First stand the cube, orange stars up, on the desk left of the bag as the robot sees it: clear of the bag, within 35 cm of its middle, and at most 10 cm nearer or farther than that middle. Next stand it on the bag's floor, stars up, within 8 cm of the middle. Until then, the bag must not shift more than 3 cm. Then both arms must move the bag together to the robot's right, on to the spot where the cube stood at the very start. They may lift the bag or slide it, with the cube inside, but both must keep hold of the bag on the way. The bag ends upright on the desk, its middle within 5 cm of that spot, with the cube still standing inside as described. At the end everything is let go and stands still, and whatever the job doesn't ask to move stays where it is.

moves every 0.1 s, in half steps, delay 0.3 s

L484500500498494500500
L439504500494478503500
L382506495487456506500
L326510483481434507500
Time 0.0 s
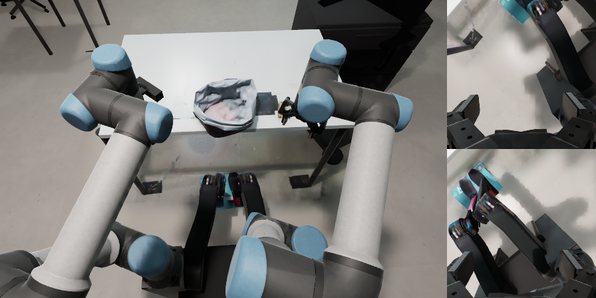C558 R561672376499600499580501440085 L438669369500600501577500437085

L290512465475420507500
L286512450474420505500
L320512447478432505500
L373508458484452502500
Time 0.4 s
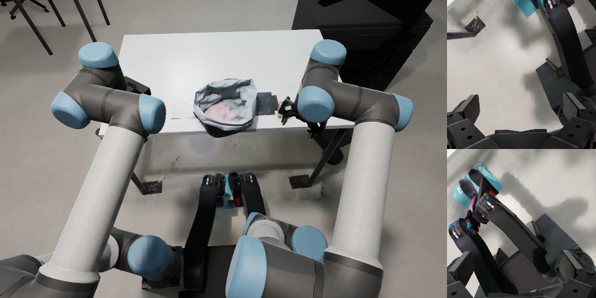C558 R561672376499600499580501440085 L424670369498600495588499453085

L423506470490472501500
L459504483494484501500
L481502490496492501500
L491502495
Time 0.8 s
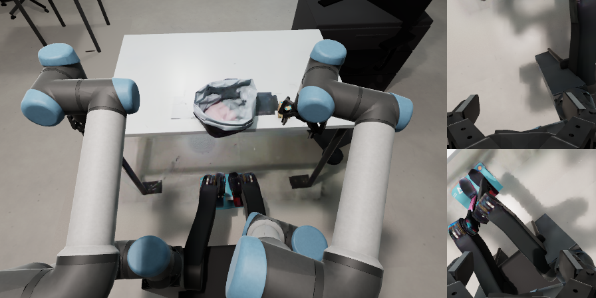C558 R561672376499600499580501440085 L404671363499599487597498478085

L496502497
hold
hold
hold
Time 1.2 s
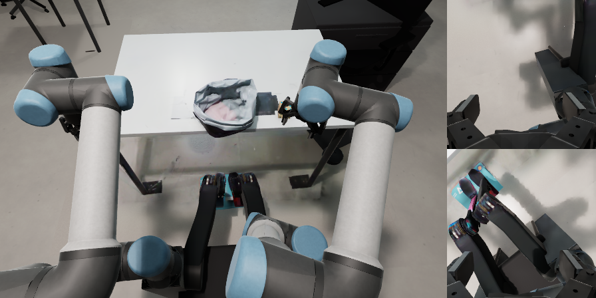C558 R561672376499600499580501440085 L401671362500599485598498481085

R503498508500498498500
R510494529497492494500
R520490562492482489500
R530486605488470483500
R536490653485458476500
R536500697480446470500
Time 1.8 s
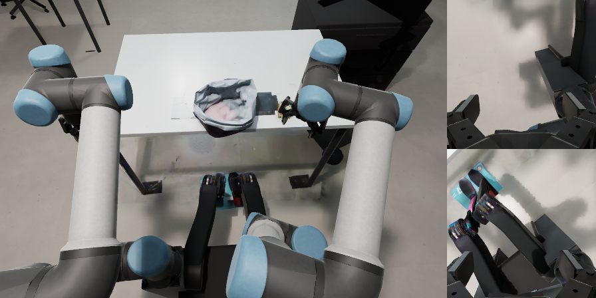C558 R562671378500600499581499441085 L401671362500599485598498481085

R525516739477438465500
R510538771475432461500
R500538716482446468500
R479560727481444466500
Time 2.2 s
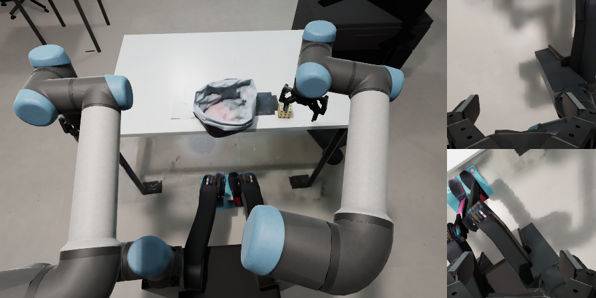C558 R566670396511599493589487457085 L401671362500599485598498481085

R460580731481444466500
R439602744479440462500
R445586693484452470500
R433596682484454472500
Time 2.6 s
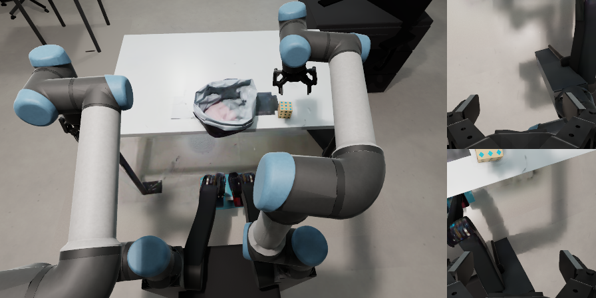C558 R566675425528595489594471482085 L401671362499599485598498481085

R429598663486458474500
R428596645487462476500
R438582613489468481500
R456558576492478487500
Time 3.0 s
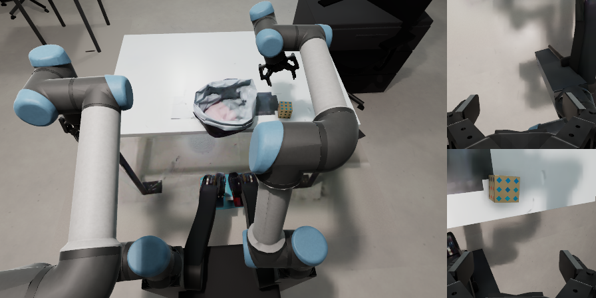C558 R559686450542590489591458504085 L401671362499599485598498481085

R472538544495486493500
R483522524497494496500
R491512511
R495506507
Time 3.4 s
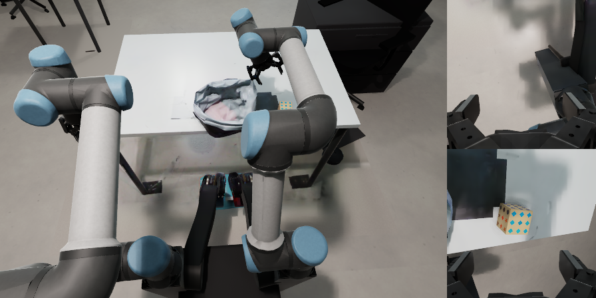C558 R553695462550586492586452517085 L401671362499599485598498481085

R496504503
R498504502
R498502500
hold
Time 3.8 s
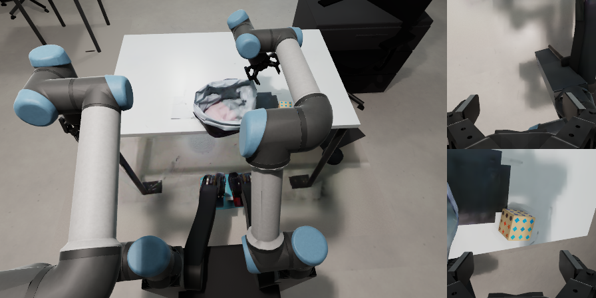C558 R552696464551586492586451518085 L401671362499599485598498481085

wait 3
R502500500500498500500
R504504499498494502500
R508508499495490505500
R514514498491482507500
R520520495485476510500
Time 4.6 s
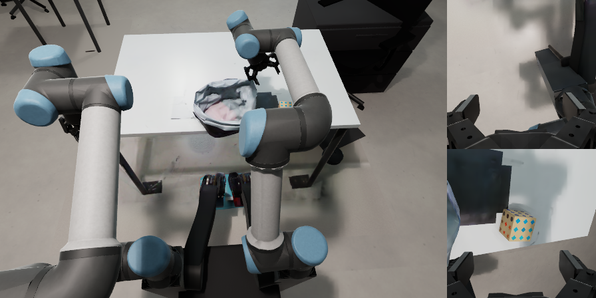C558 R551697464551586492585451518085 L401671362499599485598498481085

R524526495482468515500
R529530494480462517500
R533534494478456519500
R537538493477450521500
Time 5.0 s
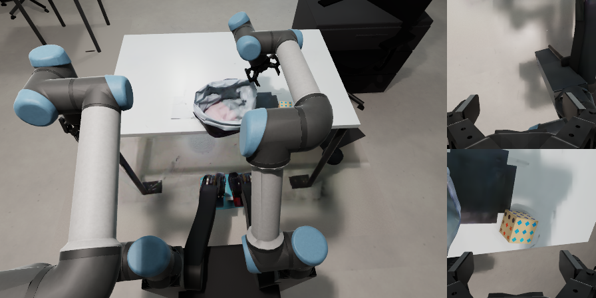C558 R553699464549587491585455527085 L401671362499599485598498481085

R539542491475444523500
R541544491475440525500
R541546489475436525500
R543546488477434527500
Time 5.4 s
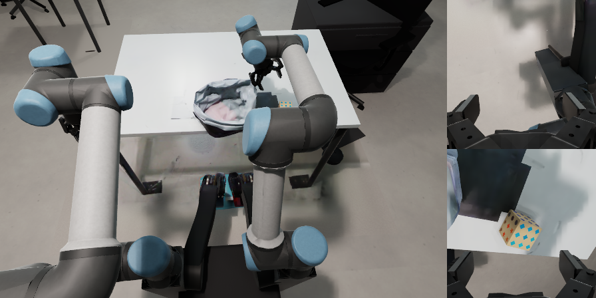C558 R556704463543590491581466547085 L401671362499599485598498481085

R543546486479432527500
R543546486481430527500
R541544487483430524500
R538542485485430524500
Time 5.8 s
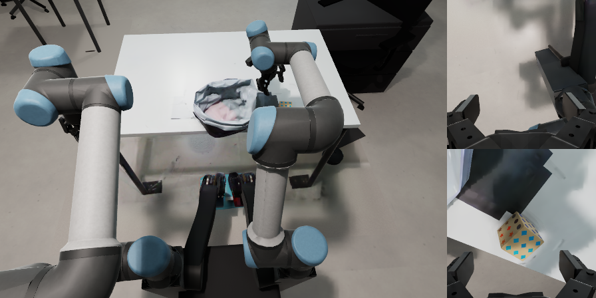C558 R561711462536593492568480571085 L401671362499599485598498481085

R536540485487432522500
R534536485491436521500
R532532486492440519500
R530528486494444517500
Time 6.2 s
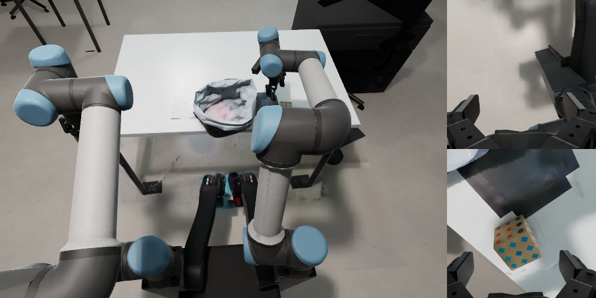C558 R565717460528596494546493589085 L401671362499599485598498481085

R527524488496450515500
R523520489498458512500
R517514492499466510500
R513508494499476506500
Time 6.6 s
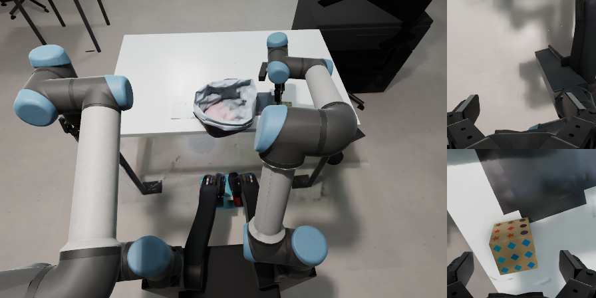C558 R569721459521598496522499597085 L401671362499599485598498481085

R509502495501486504500
R508498497500492502500
R506496497
R504496499
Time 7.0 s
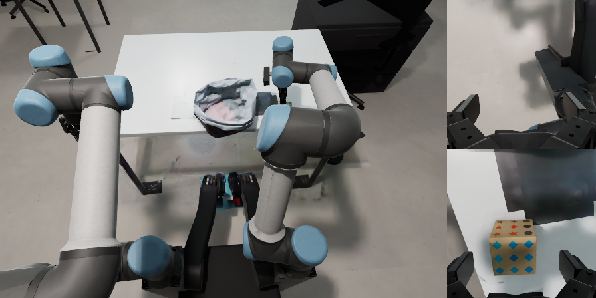C558 R571724458518598498509501600085 L401671362499599485598498481085

R502494500
R502496500
hold
hold
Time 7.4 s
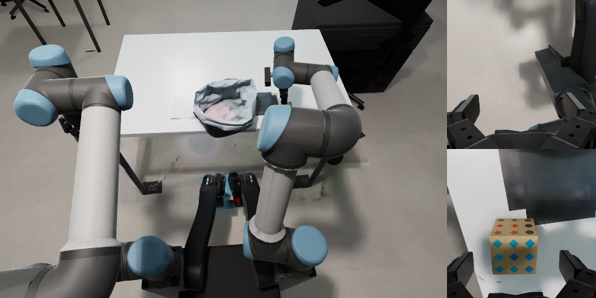C558 R571723458518598498507501600085 L401671362499599485598498481085

hold
hold
hold
R502512500
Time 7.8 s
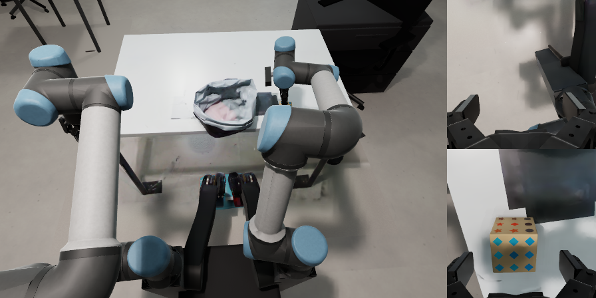C558 R571723458518598499507500600085 L401671362499599485598498481085

R504524497500500498500
R506534497499500496500
R508542497499500494500
R510550497499502492500
R510552497499502492500
R510554497497502492487
R510556497497500492487
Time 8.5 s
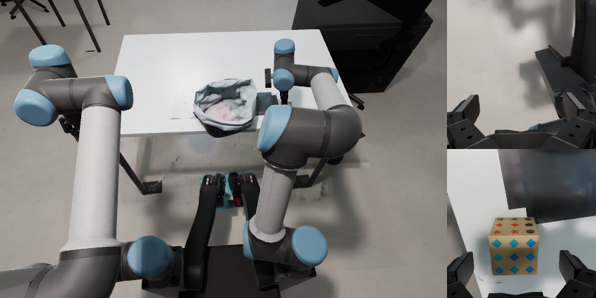C558 R572726457519598499508499600085 L401671362499599485598498481085

R510556497497500492487
R507558495497500492490
R507558495499500492494
R507556495499500494500
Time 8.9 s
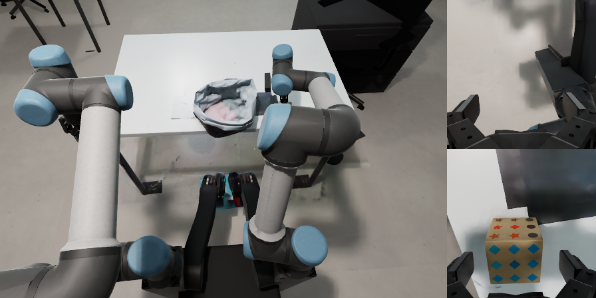C558 R574731457522597499509500600078 L401671362499599485598498481085

R504542497497500494460
R502530498497500496460
R500520498498500498460
R498514498
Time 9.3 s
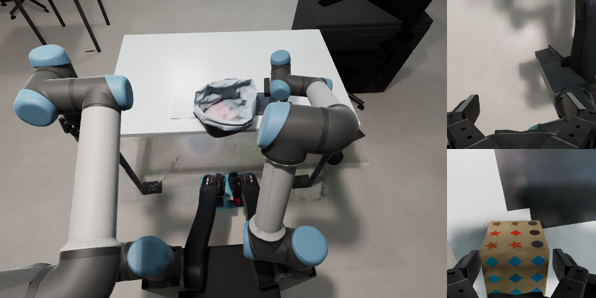C558 R575737457525597499509499600072 L401671362499599485598498481085

R498510498498498500460
R498510498498498500460
R486488498504502497460
R475466497510506497460
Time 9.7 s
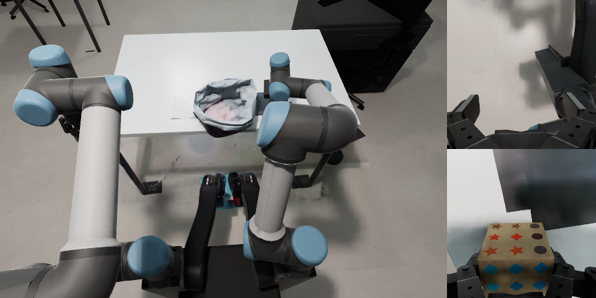C558 R575738457526597498509499600055 L401671362499599485598498481085

R459436495519512493490
R449408495525516493490
R437382494531520490490
R431364495535522489490
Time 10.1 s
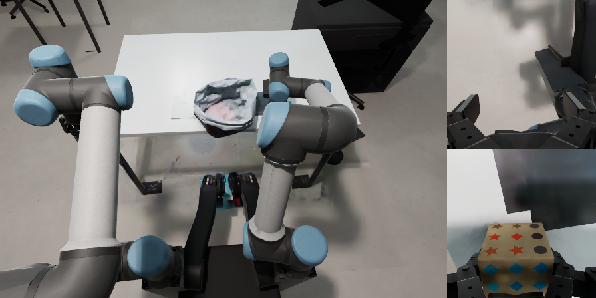C558 R574736457526596500511497599054 L401671362499599485598498481085

R423350494541524489490
R414340493543526488490
R433376495533520492490
R422378492535520493490
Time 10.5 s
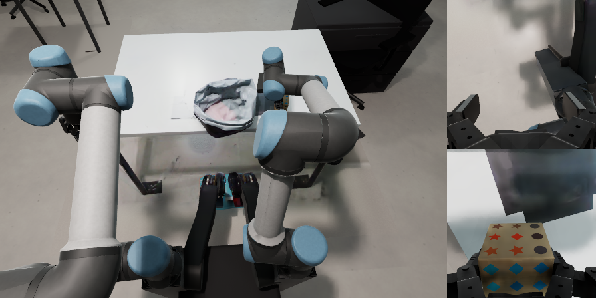C558 R567722456531595510519483597054 L401671362499599485598498481085

R412380493538520495490
R394380492542522496490
R380380492544524498490
R367386489547524502490
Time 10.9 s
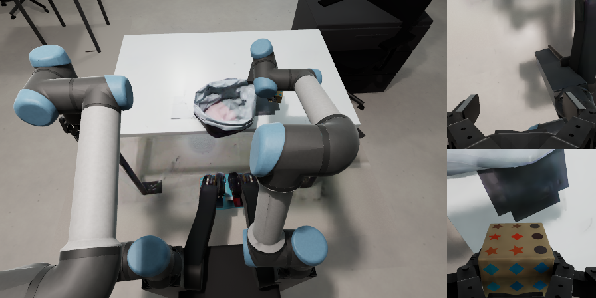C558 R558706455536591521527468591054 L401671362499599485598498481085

R359392488549524504490
R349392488551524505490
R382418489539518505490
R378416490539518507490
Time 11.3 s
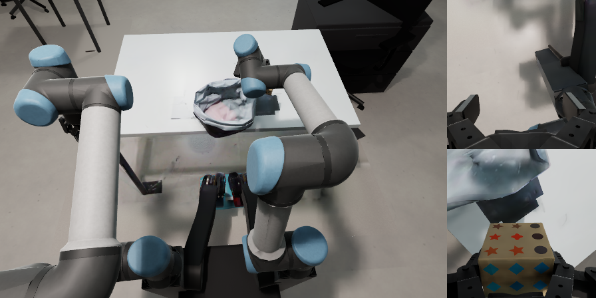C558 R543693454539586534536452580054 L401671362499599485598498481085

R371414489542518511490
R357404489546520514490
R349400488549522518490
R382420489538516515490
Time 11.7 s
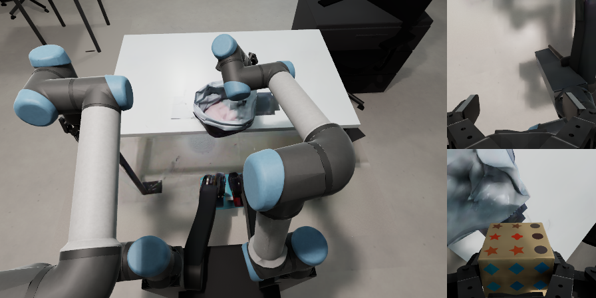C558 R528683453540580545543440567054 L401671362499599485598498481085

R382422489539516517490
R386428489537516517490
R380426490539516517490
R384430491537516517490
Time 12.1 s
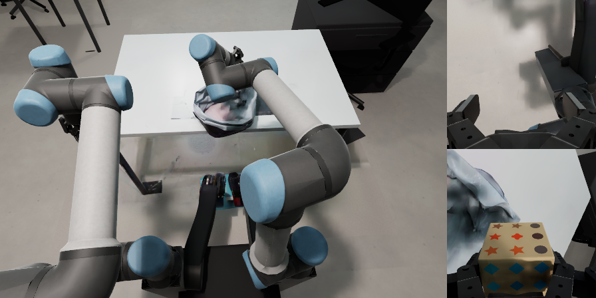C558 R512671451539573556553432552054 L401671362499599485598498481085

R388434493534514516490
R417454495526510513490
R443470497517506508490
R466486498511504505490
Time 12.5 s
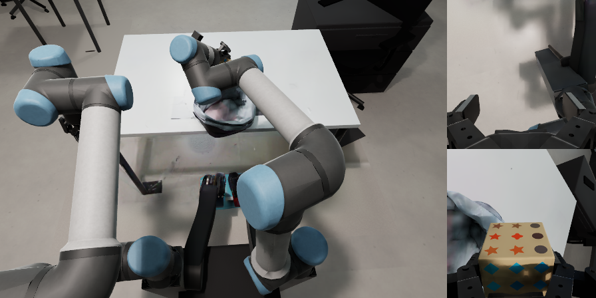C558 R499662450538567564561430537054 L401671362499599485598498481085

R482494500
R488500502
R492502501
R494502503
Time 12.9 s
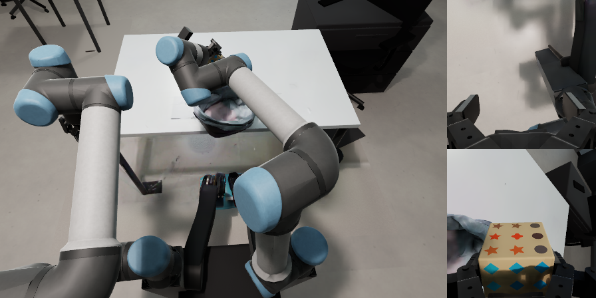C558 R493659449538563568564429530054 L401671362499599485598498481085

R496502501
hold
hold
hold
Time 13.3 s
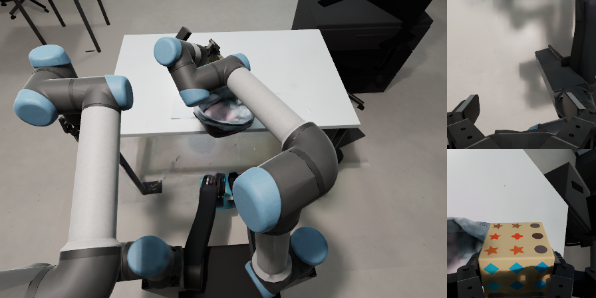C558 R492659450538563568564429529054 L401671362499599485598498481085

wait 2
R498504502
R487514510504500503490
R470528520509502507490
R450546531516506512490
R429568540525508519490
R409588544531510524490
R391608545536512532490
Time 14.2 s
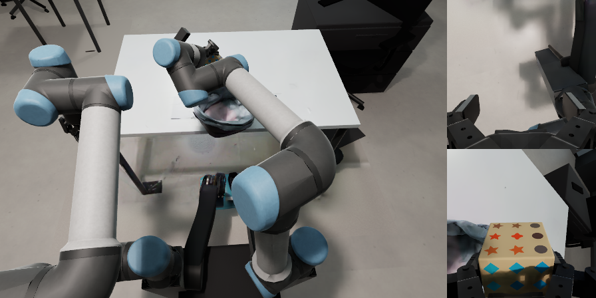C558 R490660451537562569566430527054 L401671362499599485598498481085

R378626542541514537490
R371642533544514543490
R368656521546516546490
R368668507547516550490
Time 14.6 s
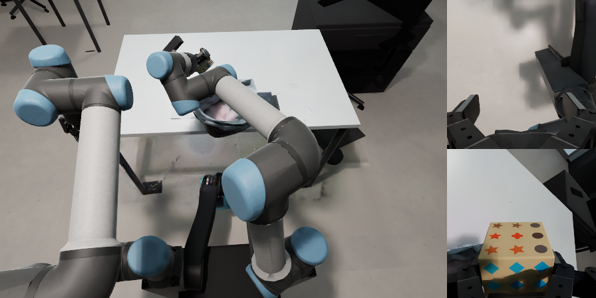C558 R478671457534556576574434515054 L401671362499599485598498481085

R372676491547514552490
R380680476546514555490
R392680460546512556490
R406676448542512557490
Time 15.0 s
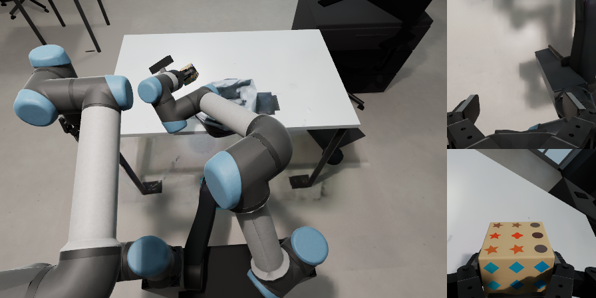C558 R462689460529546584586449498054 L401671362499599485598498481085

R419670438540510555490
R435658432535508552490
R449642432530508546490
R461624437526506541490
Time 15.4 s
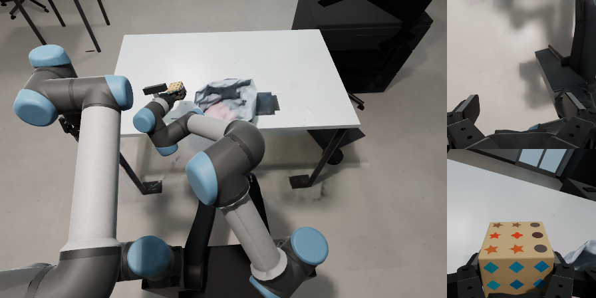C558 R449710455524536590595472486054 L401671362499599485598498481085

R473600445521504534490
R482574458515502524490
R490550471510502515490
R496530482505502509490
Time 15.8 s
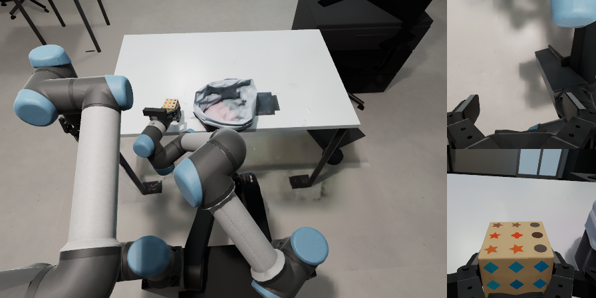C558 R443726448521529594598492481054 L401671362499599485598498481085

R499518490
R499510494
R499506496
R502506498
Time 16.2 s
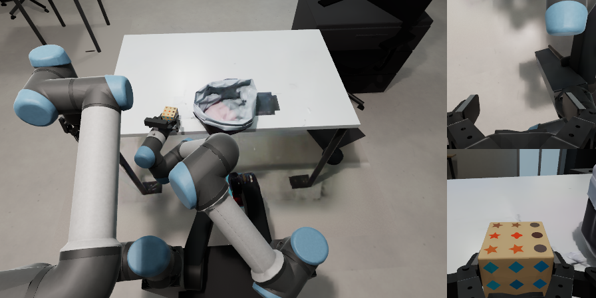C558 R441732444520526595598500480054 L401671362499599485598498481085

R502504498
hold
hold
hold
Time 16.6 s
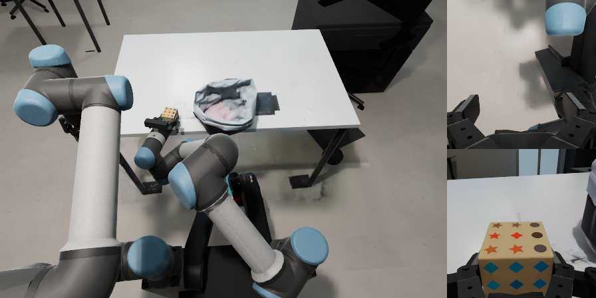C558 R441732444520526595598500479054 L401671362499599485598498481085

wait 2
R500506500
R498514500
R498520500
R498522500
R498518500
R498512502
